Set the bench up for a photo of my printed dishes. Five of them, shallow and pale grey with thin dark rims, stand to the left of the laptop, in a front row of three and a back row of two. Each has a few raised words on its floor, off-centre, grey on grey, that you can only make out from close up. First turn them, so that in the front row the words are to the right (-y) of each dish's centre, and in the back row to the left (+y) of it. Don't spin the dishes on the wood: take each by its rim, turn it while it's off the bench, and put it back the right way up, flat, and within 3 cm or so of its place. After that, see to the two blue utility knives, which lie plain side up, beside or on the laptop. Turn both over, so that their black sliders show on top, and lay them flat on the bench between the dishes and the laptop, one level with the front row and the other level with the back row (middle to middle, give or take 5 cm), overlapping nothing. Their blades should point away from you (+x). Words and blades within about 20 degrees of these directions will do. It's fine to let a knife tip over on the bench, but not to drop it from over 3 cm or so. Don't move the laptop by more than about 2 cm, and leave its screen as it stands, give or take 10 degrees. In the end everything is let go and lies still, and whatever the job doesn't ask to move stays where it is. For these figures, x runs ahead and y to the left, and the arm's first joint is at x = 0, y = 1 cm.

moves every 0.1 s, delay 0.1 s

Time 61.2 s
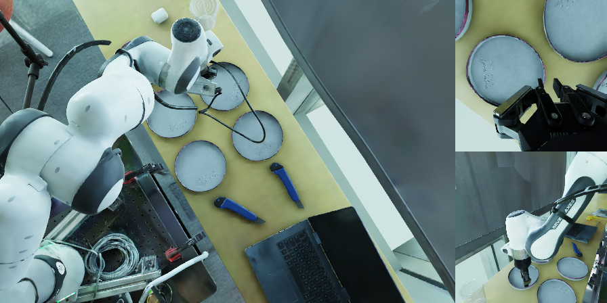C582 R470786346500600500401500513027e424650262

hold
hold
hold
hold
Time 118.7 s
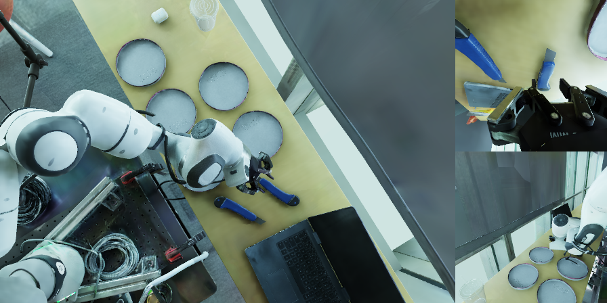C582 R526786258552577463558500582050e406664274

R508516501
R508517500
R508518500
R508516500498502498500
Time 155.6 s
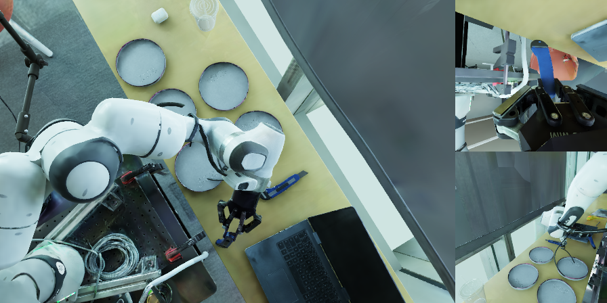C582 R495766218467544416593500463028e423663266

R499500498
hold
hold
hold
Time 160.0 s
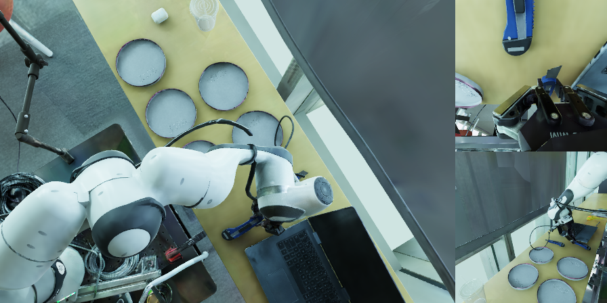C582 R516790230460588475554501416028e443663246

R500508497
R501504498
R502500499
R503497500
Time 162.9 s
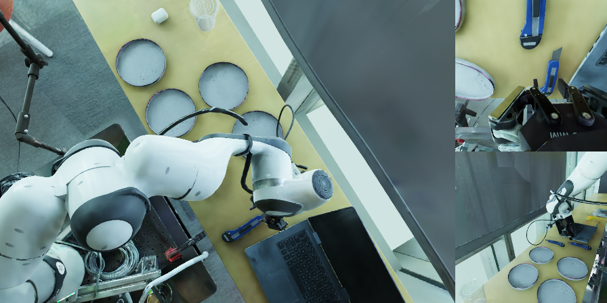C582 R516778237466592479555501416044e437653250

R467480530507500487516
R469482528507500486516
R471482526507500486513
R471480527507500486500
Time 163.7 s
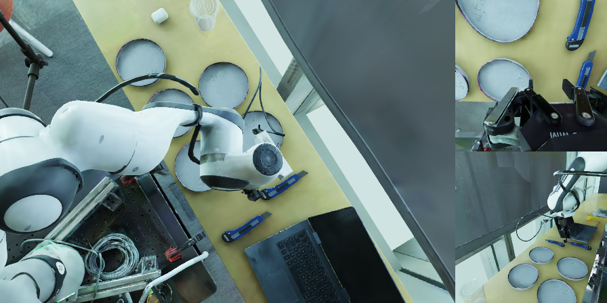C582 R501768262488599493556501417060e415631258

R487487507504501491500
R490488506503501492500
R490489505503501492500
R492490504502501493500
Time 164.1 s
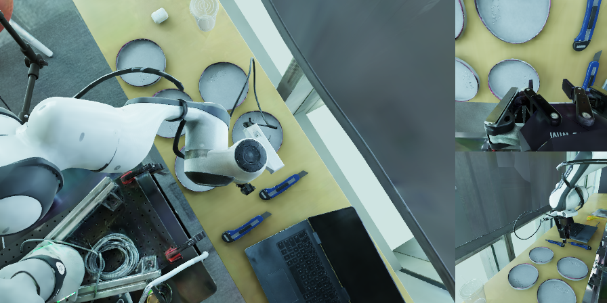C582 R498765266492600497555501417060e411627258

R493491503502501494500
R494492502502501494500
R495492502502501494500
R495492502502501494500
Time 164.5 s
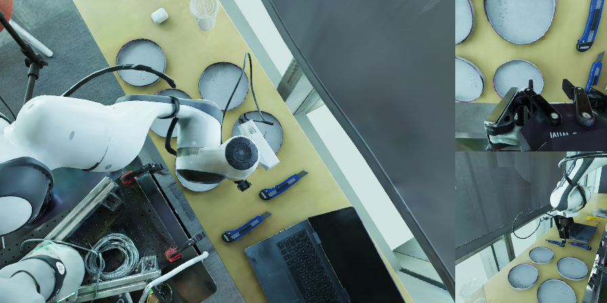C582 R496764268495600498555502417060e408625258

R496493501501500494500
R497494499501500495500
R498495497500500496500
R499496496500501496500
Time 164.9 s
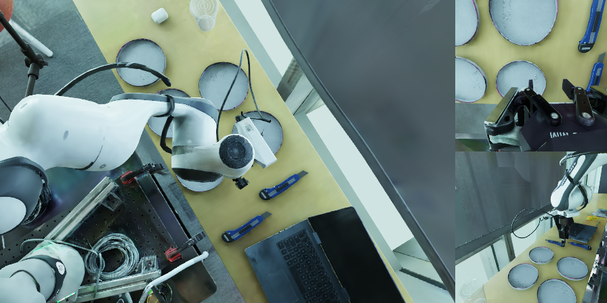C582 R495763269497600499555501417060e407623257

R500496495500501496500
R500496495500501496500
R499496496500500497500
R498497497
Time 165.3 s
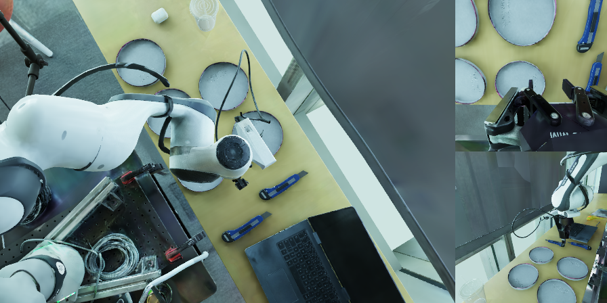C582 R495763269499600499555500416060e406623257

R499497499
hold
hold
hold
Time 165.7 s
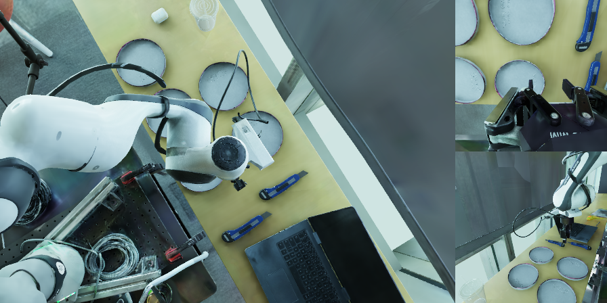C582 R494762268500600500555500417060e405622257

hold
hold
hold
hold
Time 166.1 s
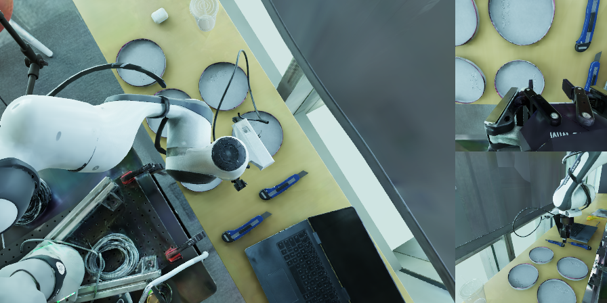C582 R495762268500600500555500417060e405622257

hold
hold
hold
hold
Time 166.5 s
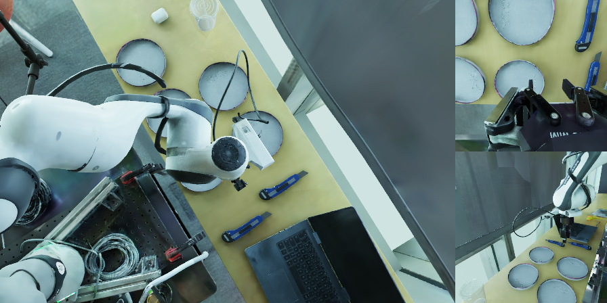C582 R495762268500600500555500417060e405622257

hold
hold
hold
hold
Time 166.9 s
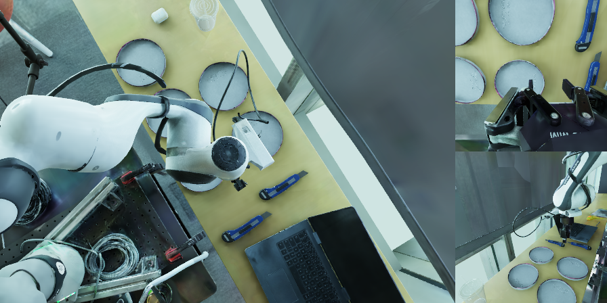C582 R495762268500600500555500417060e405622257

hold
hold
hold
hold
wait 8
done
